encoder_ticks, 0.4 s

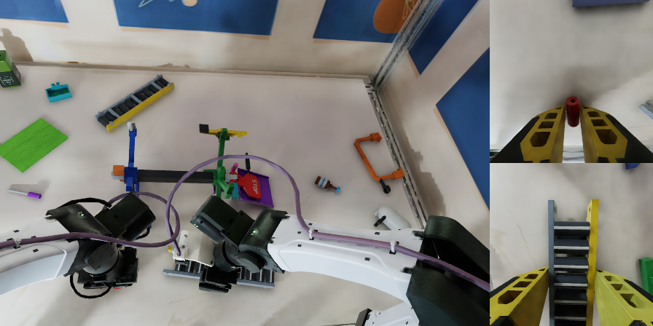R joints 55 93 49 -26 -8 -23, 175 -23 17, 6 35 -94, 98 -18 0, 54. L joints -43 85 42 -47 0 -43, 162 155 13, 0 -1 -100, 1 -100 1, 16. Camera -1 -2 699, 53 -14 -84, -8 -99 12
2668,3108,2603,1748,1952,1781,54,1560,3011,2531,1513,2045,1559,16

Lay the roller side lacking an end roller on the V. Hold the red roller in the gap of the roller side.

2662,3075,2624,1674,1944,1761,42,1560,3010,2533,1510,2045,1559,6
